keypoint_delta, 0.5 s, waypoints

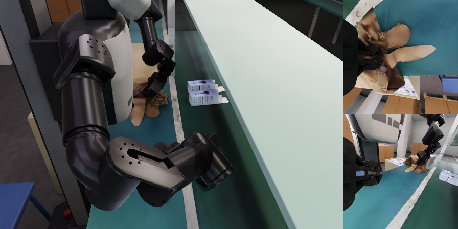R -52 649 686, -47 47 75, 41 87 -28, 3. L -142 742 1211, -50 80 32, -81 -57 14, 2. Camera 818, 0 58 81, 100 0 0

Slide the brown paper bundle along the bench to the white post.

R500500500502504499498496502 L503499507489490501495496502
